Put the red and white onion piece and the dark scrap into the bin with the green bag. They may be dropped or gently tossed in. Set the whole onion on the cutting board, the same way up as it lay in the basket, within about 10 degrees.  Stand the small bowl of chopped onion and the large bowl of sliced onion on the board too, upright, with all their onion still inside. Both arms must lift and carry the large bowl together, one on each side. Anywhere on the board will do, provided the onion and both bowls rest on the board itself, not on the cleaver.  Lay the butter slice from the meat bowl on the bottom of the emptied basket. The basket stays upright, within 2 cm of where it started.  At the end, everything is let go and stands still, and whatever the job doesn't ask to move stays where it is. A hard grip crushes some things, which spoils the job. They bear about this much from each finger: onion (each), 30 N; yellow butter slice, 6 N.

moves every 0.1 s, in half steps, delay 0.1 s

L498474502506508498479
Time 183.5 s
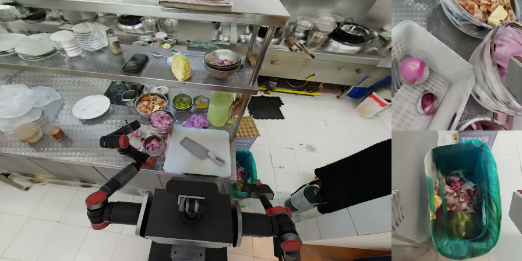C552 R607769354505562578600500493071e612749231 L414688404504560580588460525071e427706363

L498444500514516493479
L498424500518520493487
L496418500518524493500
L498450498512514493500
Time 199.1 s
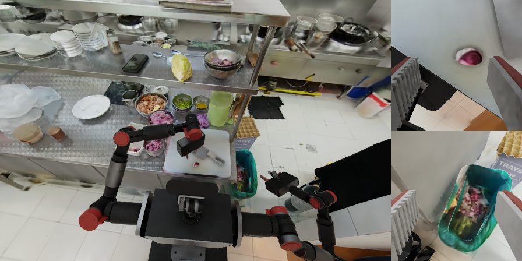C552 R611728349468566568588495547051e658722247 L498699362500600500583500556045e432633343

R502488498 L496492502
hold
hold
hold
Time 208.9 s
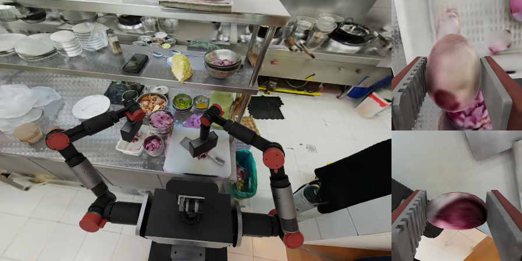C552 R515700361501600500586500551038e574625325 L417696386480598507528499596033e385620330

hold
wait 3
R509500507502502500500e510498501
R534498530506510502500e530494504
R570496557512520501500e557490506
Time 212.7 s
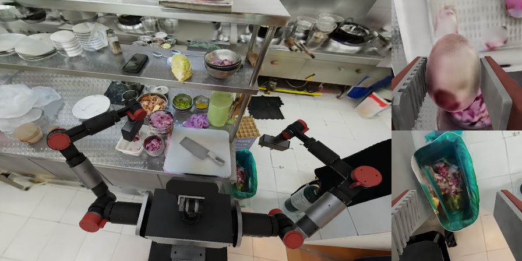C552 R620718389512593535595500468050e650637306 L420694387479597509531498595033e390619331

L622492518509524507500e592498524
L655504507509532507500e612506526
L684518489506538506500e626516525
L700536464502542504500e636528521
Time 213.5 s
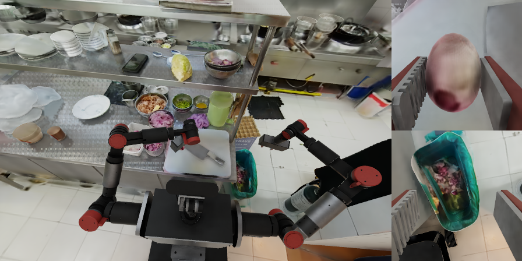C552 R620718389512593535595500468050e650637306 L488704375484596522572496569033e434627337

L598552415488522497500e568538493
L556532446492514499500e542524495
L521512479498506500500e516510497
L504502496
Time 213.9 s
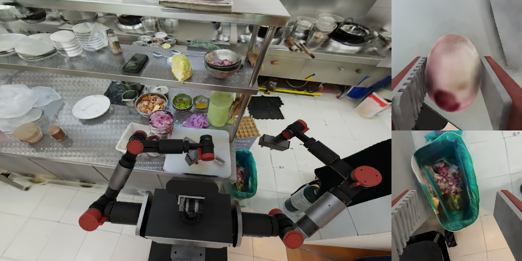C552 R620718389512593535595500468050e650637306 L506713361488598518581499558033e447634336

hold
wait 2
L500510500
L500520500
L500524500
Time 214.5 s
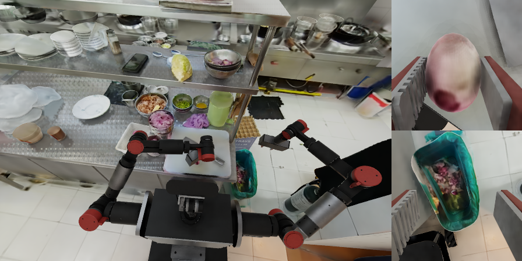C552 R620718389512593535595500468050e650637306 L507714360489598518581499558033e447635336

L500522500
L500520500
L500518500
L500514500
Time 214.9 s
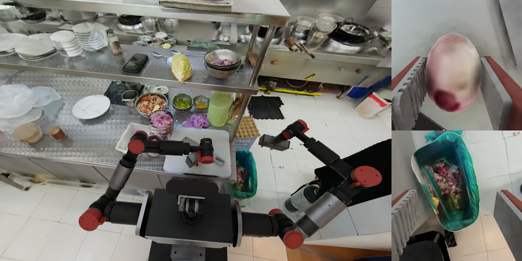C552 R620718389512593535595500468050e650637306 L507718360489598518581499558033e447636337

L500510500
L500504500500500500514
L500502500500500500514
L500500502500500500508
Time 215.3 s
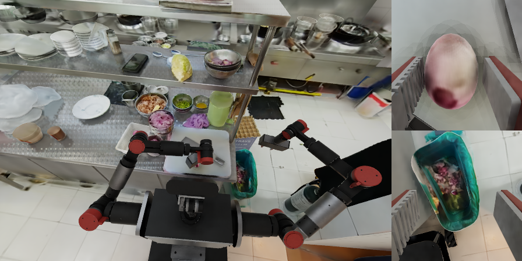C552 R620718389512593535595500468050e650637306 L507720360489598518581499558043e447636338

hold
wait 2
L500482500
L500462500
L496438502500500500513
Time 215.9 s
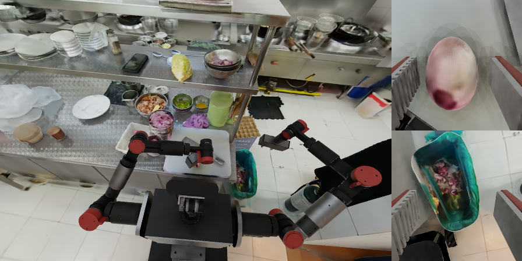C552 R620718389512593535595500468050e650637306 L506717361488598518581499558047e447635337

L496422502500500500513
L490416505500498500506
L484416507
L477416512
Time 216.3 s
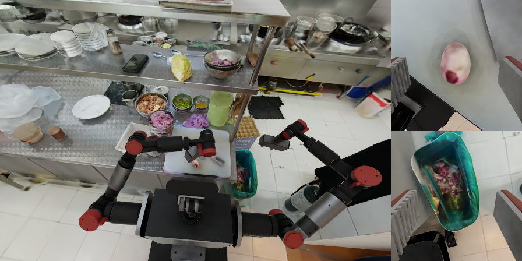C552 R620718389512593535595500468050e650637306 L505702361488598517581500559060e446632334

L471418516
L469428518
L471438516
L485466509
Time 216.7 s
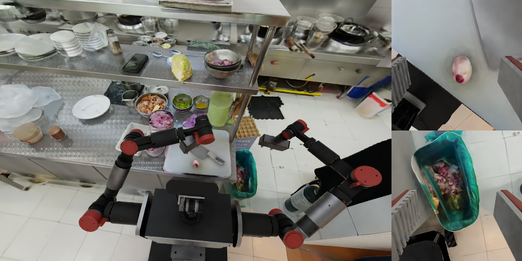C552 R620718389512593535595500468050e650637306 L499686365488598517581500559060e444629332

L496492502
hold
hold
hold
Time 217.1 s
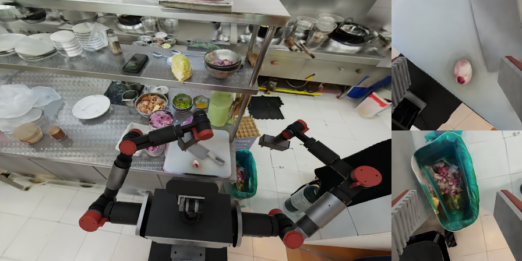C552 R620718389512593535595500468050e650637306 L498683365488598517580499559060e442628332

hold
L493496511e492498505
L474490536502504498500e473494512
L449484568506508496500e445488522
L419478598508510495500e420486532
L388482618508512495500e400488535
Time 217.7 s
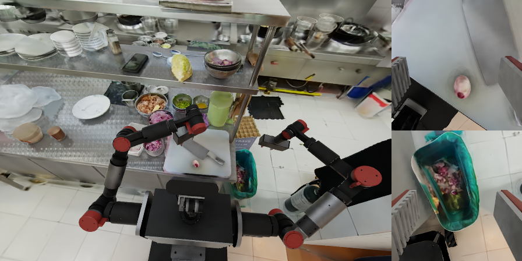C552 R620718389512593535595500468050e650637306 L490680375491597521584496555060e434626335

L360492626506512498500e382494536
L336508624504514500500e372504533
L321528613502516502500e364514528
L312546597500516502500e361526520
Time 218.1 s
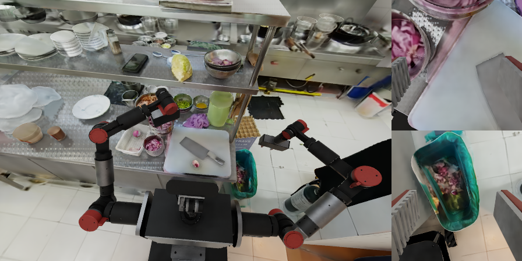C552 R620718389512593535595500468050e650637306 L459680401494596526589494544060e410626342

L313564575496516504500e364534511
L325578550494516504500e376540503
L348582529492516503500e389542496
L377574513492514501500e409540492
